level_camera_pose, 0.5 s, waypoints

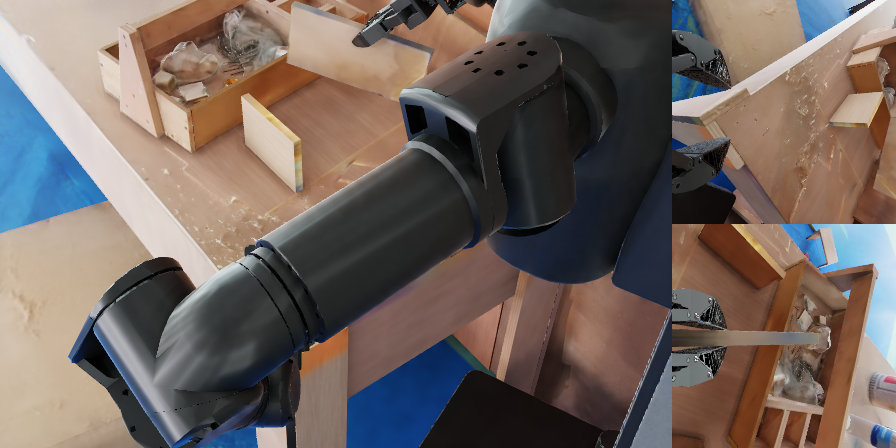R 43 843 1316, -64 70 30, 41 -2 91, 16. L -83 945 763, -1 65 76, 100 0 2, 55. Camera 1037, 0 70 71, 100 0 0
R511711579436570530541498591016 L479736441499565576600500502055

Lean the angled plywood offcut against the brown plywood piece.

R539730598459576551578500562000 L479736441499565576600500502056
